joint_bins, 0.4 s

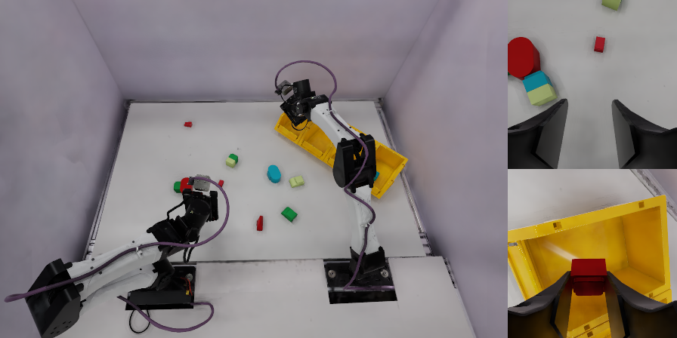R joints 16 138 124 -35 4 -27, 587 -164 86, 64 10 -76, 53 -77 35, 31. L joints -51 47 17 -5 -35 -24, 225 172 89, 87 -14 -47, -14 -99 4, 49. Camera -159 38 931, 51 -2 -86, -2 -100 1

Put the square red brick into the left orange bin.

128 129 127 130 129 128 0 110 144 153 53 105 52 133
